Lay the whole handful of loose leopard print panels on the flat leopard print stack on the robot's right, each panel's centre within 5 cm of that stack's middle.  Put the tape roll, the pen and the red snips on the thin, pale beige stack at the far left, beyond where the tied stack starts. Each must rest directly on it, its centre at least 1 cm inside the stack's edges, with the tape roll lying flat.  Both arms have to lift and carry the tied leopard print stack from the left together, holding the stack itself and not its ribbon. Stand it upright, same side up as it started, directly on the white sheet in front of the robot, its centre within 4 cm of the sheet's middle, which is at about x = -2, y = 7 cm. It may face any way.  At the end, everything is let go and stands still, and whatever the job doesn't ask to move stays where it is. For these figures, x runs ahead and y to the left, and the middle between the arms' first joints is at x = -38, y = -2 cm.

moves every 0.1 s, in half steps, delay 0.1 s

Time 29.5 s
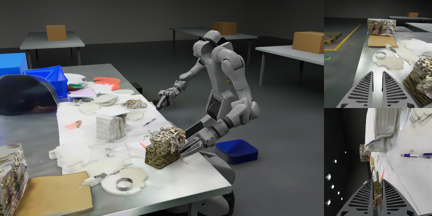C520 R491678720453524415511597521023e593624839 L521674552415547477472495596025e632647640

R487496431500492504500 L532512535499508504500e548488531
R483496430500492504500e465556472 L532512535499506504500e551482529
R481500429503492503500e464558465 L539516533499506504500
R483496430500492504500 L537516533499506504500
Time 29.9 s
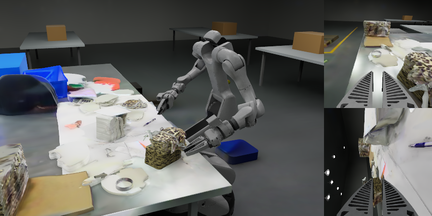C520 R491680706459525412509597523023e585633835 L527675558412544481477495597025e640645647

R481496429500492504500 L534516534499506504500
R481500429501492503500 L534514536500506506500e545478529
R479498430499494504500 L534512536500506506500e546472525
R479498430499494504495 L539520533499506502500
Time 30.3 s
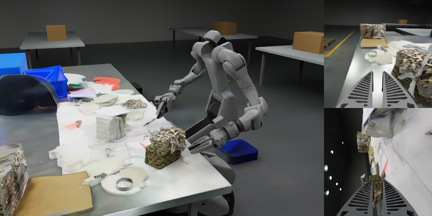C520 R489681692464525410508597524023e577643828 L533677565409539485481495598025e647644654

R479500429501492503495 L536518535499506504500
R481498429500492504500 L533516533499506504500
R481496429499492504500 L529518536500506504500e535472519
R482498427499492502500 L526520539500506506500e539468516
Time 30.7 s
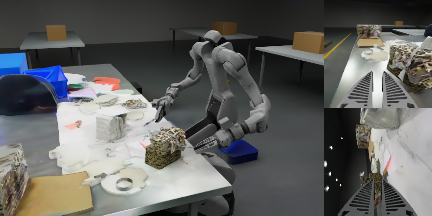C520 R487683678469525408507597524018e569652819 L539679571407536488486496599025e652641659

R481498429501492503500 L529526538499508502500
R482498427500492504500 L522526538499506502500
R483500425499492504500e463530431 L515528540499506504500
R484500428499492502500e466526430 L515530542498506506500e519482511
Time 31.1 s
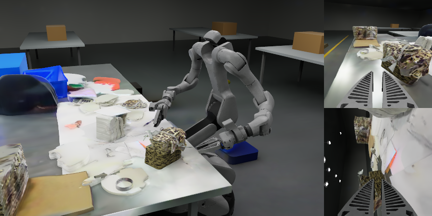C520 R486685664475526407505597525018e561658808 L544683578406533492490496599025e657637663

R486498427500492500500 L511532540499506504494e521476506
R485498424499492502500 L512532538499506502494
R485498426499492502500 L506530536
R486502427499494502495 L501532539500504504500
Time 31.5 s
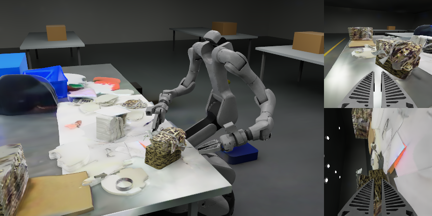C520 R484686650480526405504597526018e554662795 L545688586405529495494497600019e659635665

R485504424501494503495 L498536540499506504500e509490499
R486504427499494502500 L497532537e511486493
R483506430 L502530535499504502492
R486510429 L500532536499504504492
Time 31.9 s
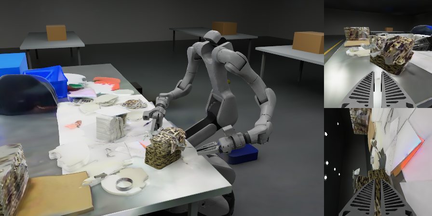C520 R482689636484526405503596526013e547662783 L545695593404527498497497600017e660634666

R486510433 L498530535499504504500
R484502456 L495518524e505492487
R485502465 L495516519e509486482
R489506466 L502516518498504499500
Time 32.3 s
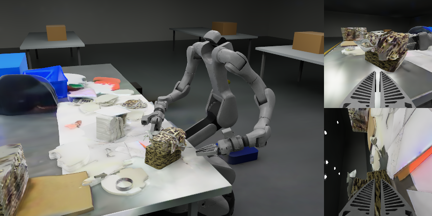C520 R480692626485526405503597526013e543662773 L544699598403524499499498600011e659635666

R489506466 L502516518
R489502472 L498512516499504502500
R491500478 L496510516
R492500480 L495510513e503492486
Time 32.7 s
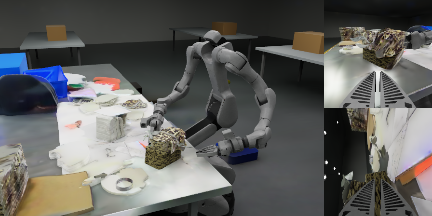C520 R479694620485526405503597526013e541661768 L545702601403524501500499600011e660634665

R493500485 L496510511e506490483
R492500486 L501508509
R492500486 L501506509
R493500485 L498506510
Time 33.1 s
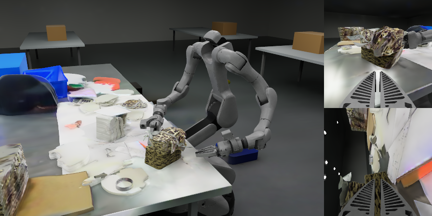C520 R479695618485526405503597526013e541660766 L544703602403523501501499600011e660634664

R494500487 L498508510500502500500
R495498492 L499506508e500496489
R495496496 L498504506e502496490
R495496496
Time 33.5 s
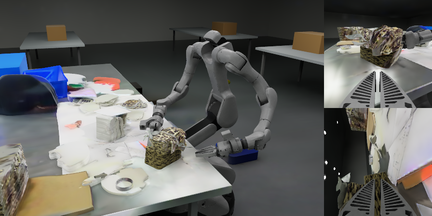C520 R479695616485526405503597526013e540660764 L544704603403523502501499600011e660633663

R495498496
R497498497
hold
hold
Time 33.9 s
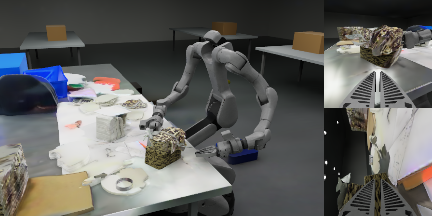C520 R478695616484526405503597526013e540659764 L544704603403523502501499600011e660633663

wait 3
R506502483500498500496
R512506468
R514506461500498500500
R517504459500496500500
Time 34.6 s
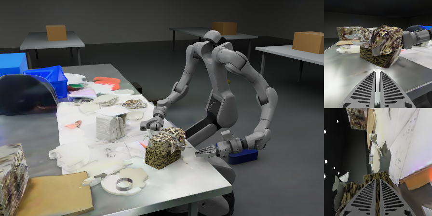C520 R480696612485526405502597526007e539658761 L544704603403523502502499600011e660633663

R521500459500490500500
R527498457500486500500
R535498457500482500500 Le504492489
R539496459500480500500 Le505492487
